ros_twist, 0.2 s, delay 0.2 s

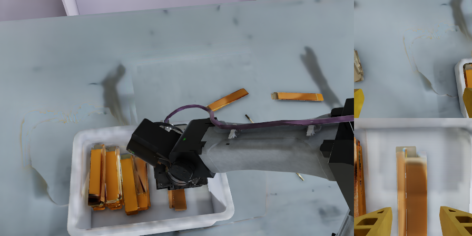R 216 -15 48, 37 5 -93, 11 -99 -1, 41. L 271 350 305, 47 -1 -88, -1 -100 0, 93. Camera -115 -2 703, 60 -2 -80, -2 -100 1

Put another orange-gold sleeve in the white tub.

right_twist: {linear: {x: 0.118, y: -0.114, z: 0.125}, angular: {x: 0.11, y: -0.03, z: -0.75}}
right_gripper: {position: 0.042}
left_twist: {linear: {x: 0.000, y: 0.000, z: 0.000}, angular: {x: 0.00, y: 0.00, z: 0.00}}
left_gripper: {position: 0.093}
